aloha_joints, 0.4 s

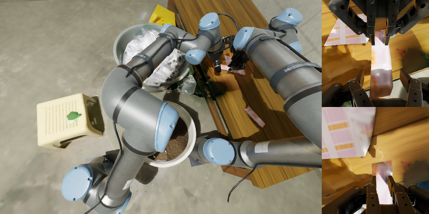R joints -108 -95 -105 -70 97 85, 445 -552 401, 3 12 -99, -97 25 0, 23. L joints -132 -138 -54 -60 59 56, 462 -479 405, -15 -57 -81, -97 25 0, 66. Camera 71 1 972, 31 -13 -94, -18 -98 8
[-2.302, -2.402, -0.938, -1.042, 1.022, 0.978, 0.75, -1.887, -1.655, -1.839, -1.224, 1.691, 1.487, 0.26]

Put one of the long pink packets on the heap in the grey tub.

[-2.302, -2.407, -0.936, -1.041, 1.023, 0.978, 0.76, -1.887, -1.655, -1.838, -1.225, 1.691, 1.487, 0.00]
